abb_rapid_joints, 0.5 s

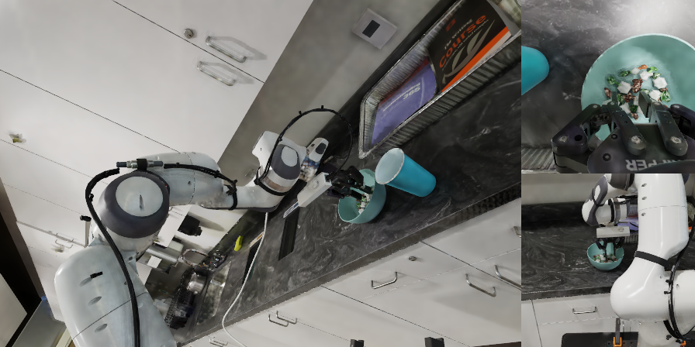R joints 3 38 6 -107 -9 143 12, 621 96 59, -3 -3 -100, -4 100 -3, 37. Camera 73 -539 541, 57 80 -21, 24 -40 -88
MoveAbsJ [3.1,37.7,6.3,-107.1,-9.3,143.0,11.7], vmax, fine, tool0;
g_MoveTo 37.0;

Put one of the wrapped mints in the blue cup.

MoveAbsJ [4.0,41.8,5.2,-106.1,-9.7,147.6,13.8], vmax, fine, tool0;
g_MoveTo 37.6;
